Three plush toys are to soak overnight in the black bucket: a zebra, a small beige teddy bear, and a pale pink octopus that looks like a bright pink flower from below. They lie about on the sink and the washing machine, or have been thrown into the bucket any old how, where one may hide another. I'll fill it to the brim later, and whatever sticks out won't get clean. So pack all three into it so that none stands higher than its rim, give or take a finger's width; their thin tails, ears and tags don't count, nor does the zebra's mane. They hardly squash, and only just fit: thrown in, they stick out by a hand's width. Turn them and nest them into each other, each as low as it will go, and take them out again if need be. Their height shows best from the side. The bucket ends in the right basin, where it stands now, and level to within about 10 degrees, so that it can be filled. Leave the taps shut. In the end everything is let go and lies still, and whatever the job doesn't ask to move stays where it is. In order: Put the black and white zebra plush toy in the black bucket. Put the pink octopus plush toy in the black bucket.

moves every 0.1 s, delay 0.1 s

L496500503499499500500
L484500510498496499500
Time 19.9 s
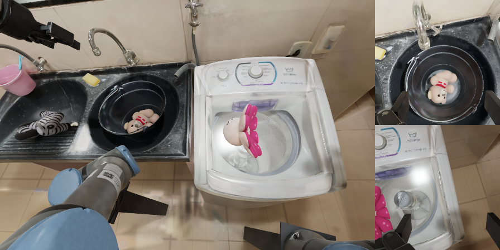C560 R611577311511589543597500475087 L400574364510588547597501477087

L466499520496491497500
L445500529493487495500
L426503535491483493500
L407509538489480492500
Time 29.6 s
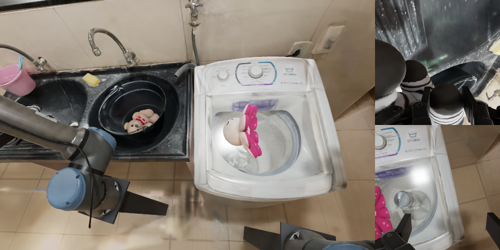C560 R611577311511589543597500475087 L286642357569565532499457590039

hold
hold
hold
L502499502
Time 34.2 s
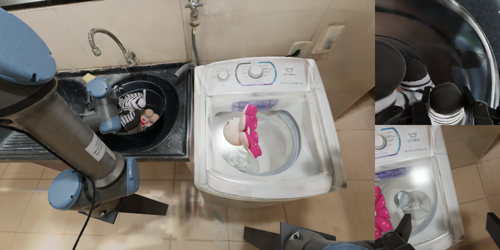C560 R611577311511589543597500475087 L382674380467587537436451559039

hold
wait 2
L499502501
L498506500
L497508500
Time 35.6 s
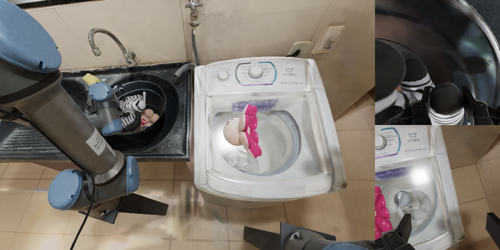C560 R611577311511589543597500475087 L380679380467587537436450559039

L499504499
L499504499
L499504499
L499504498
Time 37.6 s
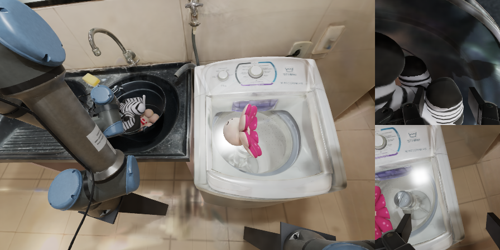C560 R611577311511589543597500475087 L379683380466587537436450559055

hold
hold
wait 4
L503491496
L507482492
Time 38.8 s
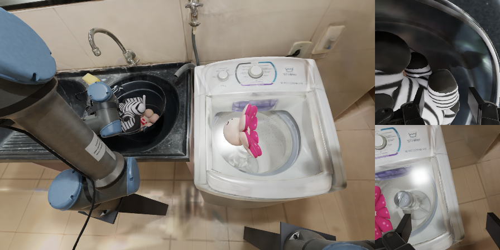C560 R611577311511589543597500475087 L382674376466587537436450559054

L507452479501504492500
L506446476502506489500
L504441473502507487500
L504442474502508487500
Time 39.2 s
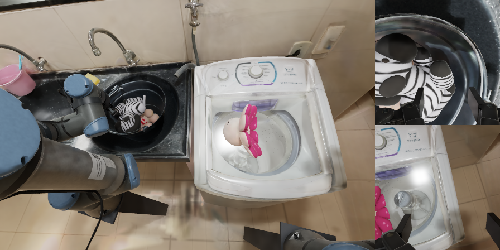C560 R611577311511589543597500475087 L385656369478589539435456562054

L502463484501505492500
L500483494501502497500
L500501500
L500500500
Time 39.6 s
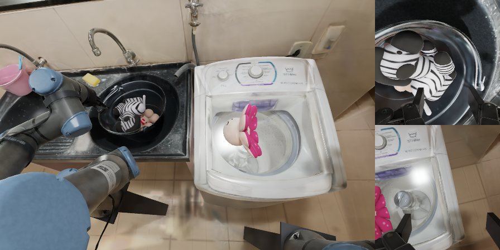C560 R611577311511589543597500475087 L386645363488590541434462565054

hold
hold
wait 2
L500485499
L500470499
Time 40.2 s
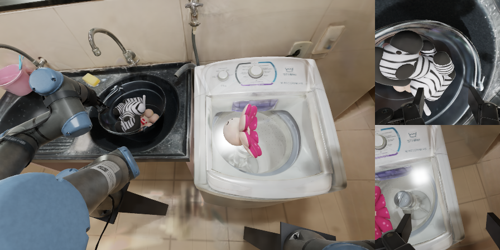C560 R611577311511589543597500475087 L386644363488590541434462565054

L499472501503480491500
L499488501506461482500
L499499501507446475500
L500500500507446475500
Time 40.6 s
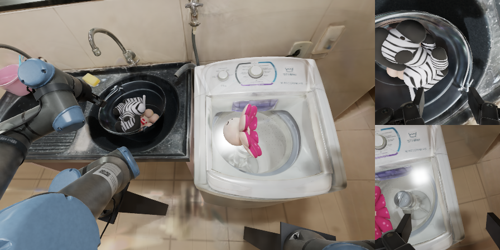C560 R611577311511589543597500475087 L386637363488590541413470540054

L500500500507446475500
L500500501507446476500
L500500501505466485500
L500500500502486493500
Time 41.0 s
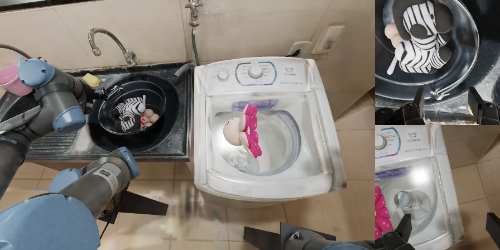C560 R611577311511589543597500475087 L386637363488590541403499474054

hold
hold
hold
L501499502
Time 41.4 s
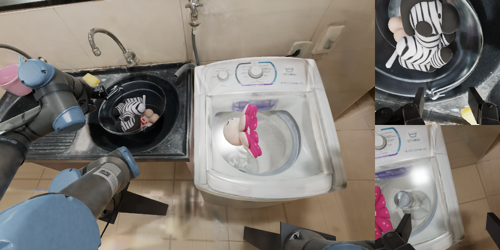C560 R611577311511589543597500475087 L386637363489590541405502469054

L507497504499500499500
L516495508498500498500
L526492512497501496500
L536491516496501496500
L546490518495501495500
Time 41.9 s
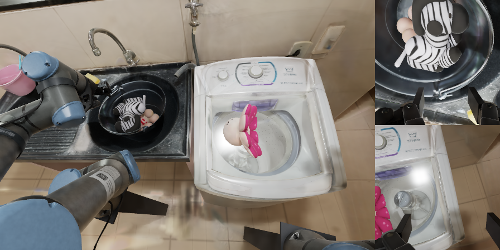C560 R611577311511589543597500475087 L393635366492592539405504469054

L556490518494501495500
L565490517494501495500
L575490515493501496500
L584492511493501497500
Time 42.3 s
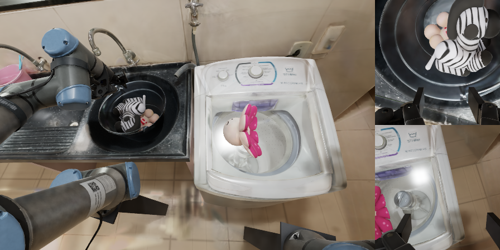C560 R611577311511589543597500475087 L414632373498595532405508470054

L593494506493501498500
L600496498493501500500
L606498489493501501500
L609501478494501502500
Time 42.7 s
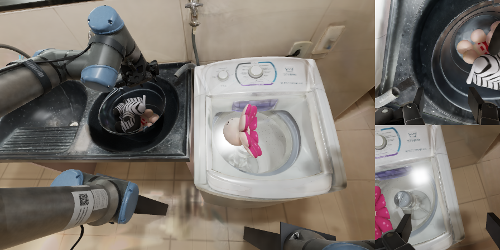C560 R611577311511589543597500475087 L448629374500597524405507470054

L611504467495501503500
L609506457497501504500
L605508448498501504500
L598510440499502504500
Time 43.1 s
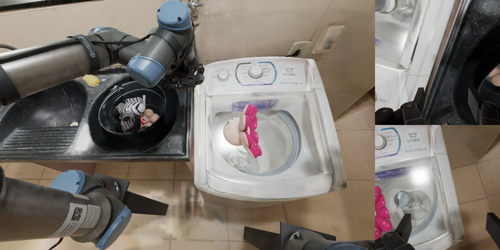C560 R611577311511589543597500475087 L488631361496598518404502471054

L589511435500502504500
L579512433501502504500
L567512434502501504500
L555511439502501503500
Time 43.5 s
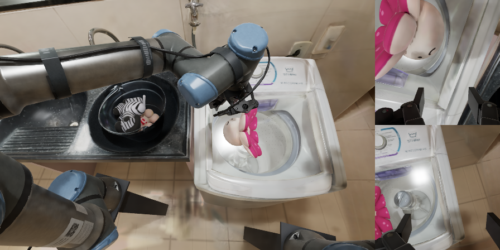C560 R611577311511589543597500475087 L519635338492598519404497473054

L543509448
L530508460501501501500
L518505475
L508502489
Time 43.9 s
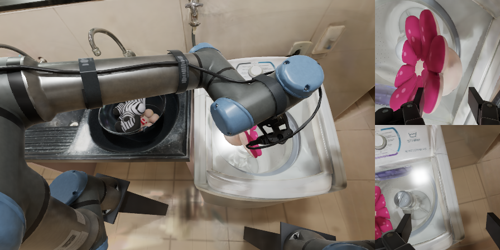C560 R611577311511589543597500475087 L534638320490597521404495474054

L502500498
hold
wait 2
L501507500
L501513500500499501500
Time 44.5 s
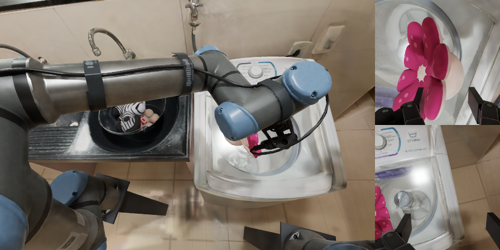C560 R611577311511589543597500475087 L535638318490597521403495474054

L501517500
L501517499
L501516499499499501500
L501515499
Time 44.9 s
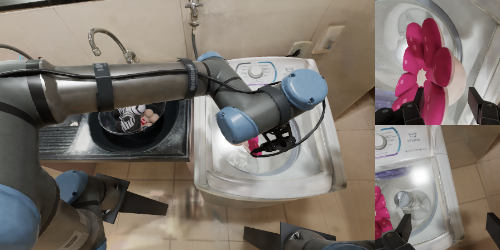C560 R611577311511589543597500475087 L536643319489597521404494473054

L501513499
L500511501
L499511501
L498510502
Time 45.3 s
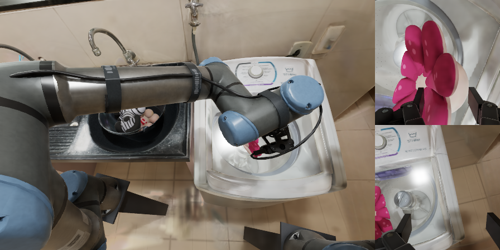C560 R611577311511589543597500475087 L536648318488597520404494473054

L498509502
L498509502
L499508501
L499507502
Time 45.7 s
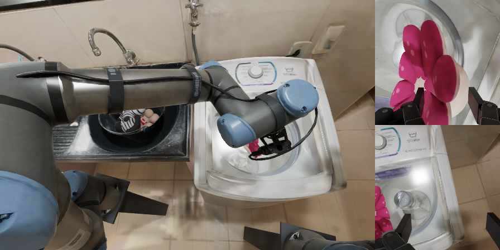C560 R611577311511589543597500475087 L536651319488597520404494473054

L499506502
L499506502
L499506501
L499505501
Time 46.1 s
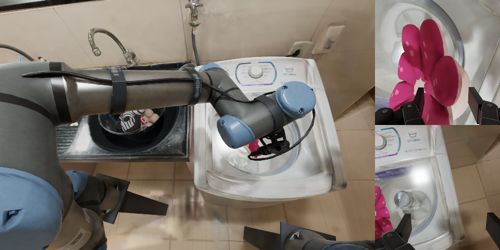C560 R611577311511589543597500475087 L536653319488597520404494473054

L499505501
L499504501
L499504501
L499504501
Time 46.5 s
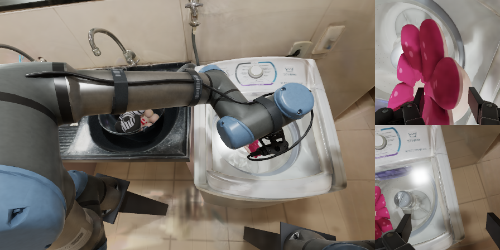C560 R611577311511589543597500475087 L535654320488597520404494473054

L499504501
L499504501
L499504501
L499504501
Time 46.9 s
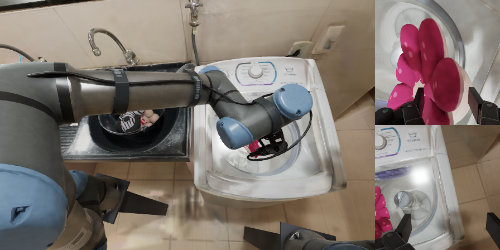C560 R611577311511589543597500475087 L535655320488597520404494473054

L499504501
L499504501
L499504501
L499504501
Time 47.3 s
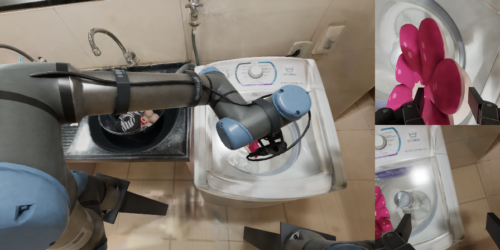C560 R611577311511589543597500475087 L535656320488597520404494473054

L499503500
L499502500
hold
hold
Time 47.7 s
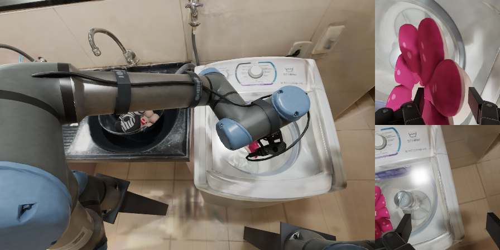C560 R611577311511589543597500475087 L535656320488597520404494473054

L499500500500500500460
L500500500500500500460
L500500500500500500460
L500500501500500500464
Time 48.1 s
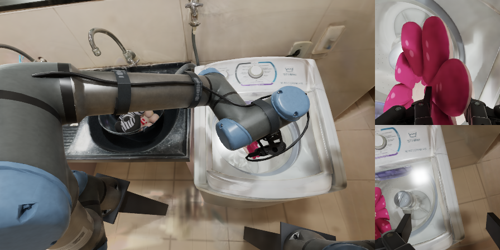C560 R611577311511589543597500475087 L535657320488597520404494473033

L500500500500500500470
L500500500500500500471
L500500500500500500472
L500500500500500500473
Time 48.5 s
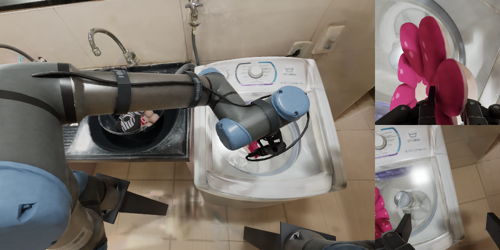C560 R611577311511589543597500475087 L535657320488597520404494473027

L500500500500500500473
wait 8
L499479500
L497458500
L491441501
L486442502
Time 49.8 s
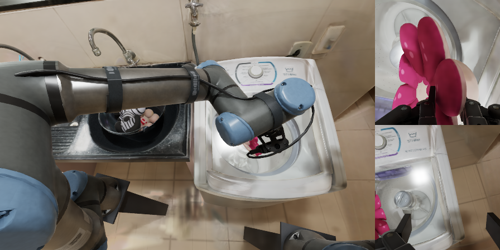C560 R611577311511589543597500475087 L534648320487597520404493473025

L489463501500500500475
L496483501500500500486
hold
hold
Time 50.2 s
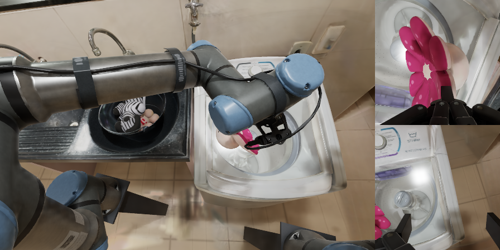C560 R611577311511589543597500475087 L531636320487597520404493473000

L500500500
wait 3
L501505497503495499540
L503510495505489499540
L503511494505489499540
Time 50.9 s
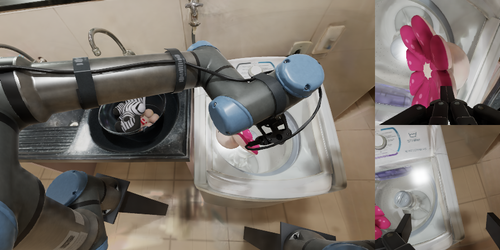C560 R611577311511589543597500475087 L531637320487597521405494469008

L503512494505489499540
L504511493507489499527
L503512493506490499514
L503511493506490499500
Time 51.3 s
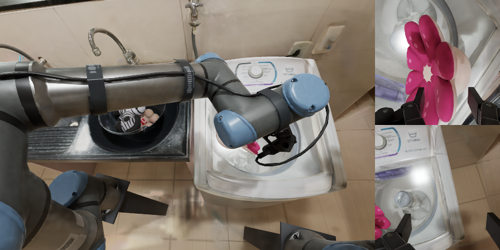C560 R611577311511589543597500475087 L532641318485595527411499455054

L503512494506488498500
L503512493505489499500
L501512496504492500500
L500513498503495500500
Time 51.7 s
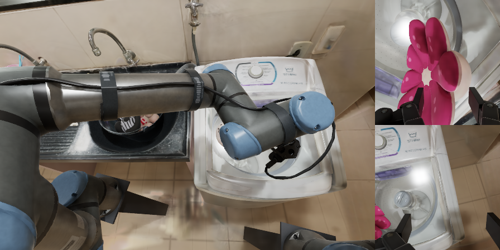C560 R611577311511589543597500475087 L533645316483594531417503444055

L500514500503495499500
L499514500502495499500
L499512499502496500500
L499509499501497500500
